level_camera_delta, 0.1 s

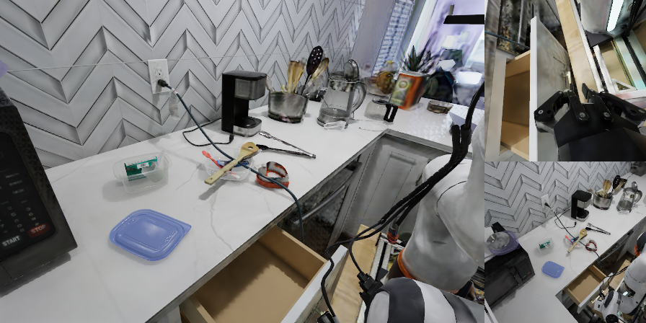R 219 550 227, 10 78 62, 58 46 -67, 28. Camera 446, 3 52 86, 100 -5 0

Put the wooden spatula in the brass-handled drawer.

R461415495497515521499
